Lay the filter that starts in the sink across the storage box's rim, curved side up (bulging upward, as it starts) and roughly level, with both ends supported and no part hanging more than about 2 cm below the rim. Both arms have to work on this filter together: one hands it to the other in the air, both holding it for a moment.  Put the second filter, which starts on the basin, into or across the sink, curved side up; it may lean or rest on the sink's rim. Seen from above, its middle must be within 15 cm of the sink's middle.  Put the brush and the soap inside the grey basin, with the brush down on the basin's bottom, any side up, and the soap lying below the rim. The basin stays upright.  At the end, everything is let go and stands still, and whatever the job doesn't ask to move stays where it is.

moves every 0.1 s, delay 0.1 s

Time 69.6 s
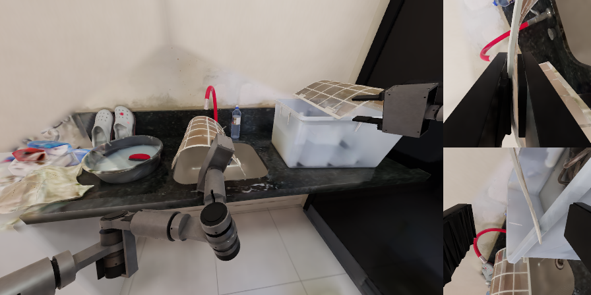C530 R622537393464520591540592496071e674562271 L491563368495509599460591489004e433587308 E500531

hold
L501505508497499499497e501498501
L505521528490499497497e501495502
L507540548482499492497e500493504
L505555556476497487497e500491506
L503560550474496484497e500490506
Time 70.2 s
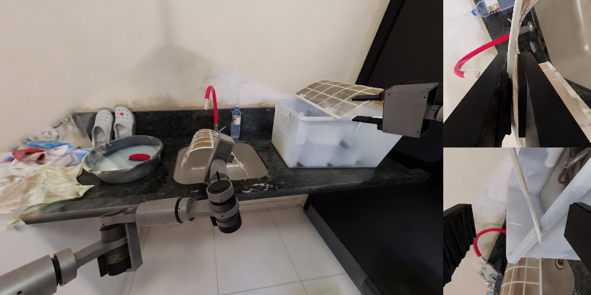C530 R622537393464520591540592496071e674562271 L494576382495529596469590471004e434585309 E500531

L501553536477496483497e500492505
L501535520485496488497e500495503
L500513507494498496497e501497501
hold
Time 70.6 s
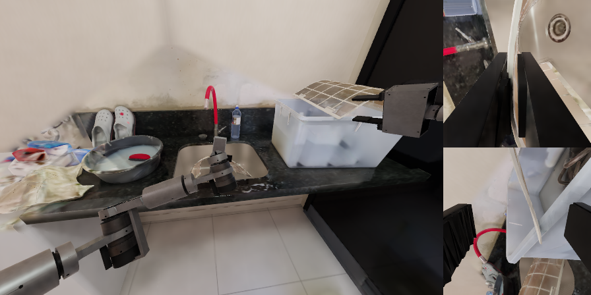C530 R622537393464520591540592496071e674562271 L494595396499554584488583446004e434582311 E500531

hold
hold
hold
L500500500500500500540
L500500500500500500540
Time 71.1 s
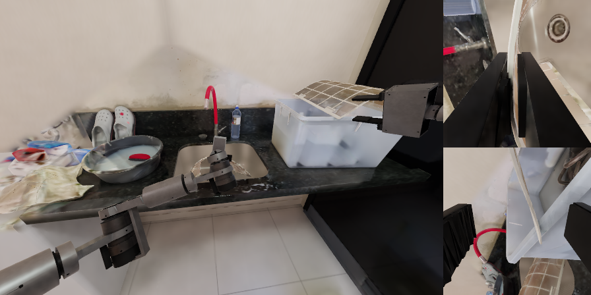C530 R622537393464520591540592496071e674562271 L494595396499555584488583445014e434582311 E500531

L500500500500500500540
L500500500500500500529
L500500500500500500513
hold
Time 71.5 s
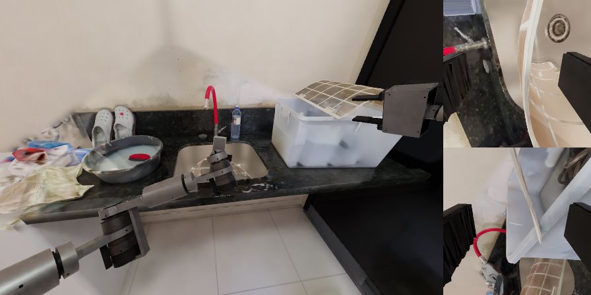C530 R622537393464520591540592496071e674562271 L494595396499555584488583445071e434582311 E500531

hold
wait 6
L511489487498503499500e504497499
L534465457495511498500e515486497
L549448433493519497500e523479495
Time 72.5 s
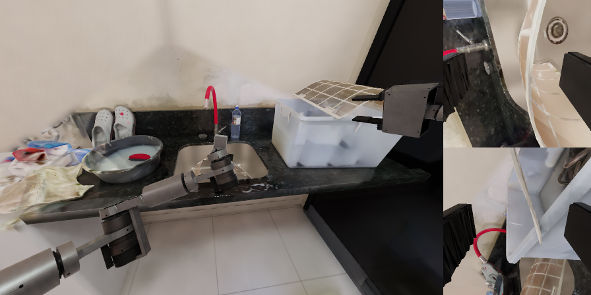C530 R622537393464520591540592496072e674562271 L497590391502557582486582444072e435580310 E500531

L539456442495517498500e519482495
L517480474498507499500e509491498
L504495495
hold
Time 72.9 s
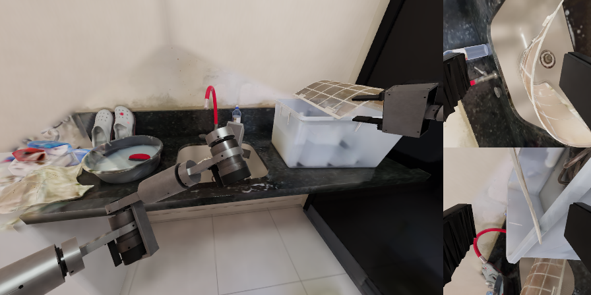C530 R622537393464520591540592496072e674562271 L511576373518561577478579443072e442574309 E500531

hold
hold
hold
hold
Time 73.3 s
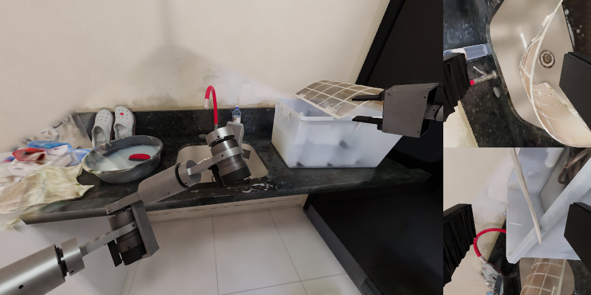C530 R622537393464520591540592496072e674562271 L511576373518561577478579443072e442574309 E500531

hold
hold
hold
hold
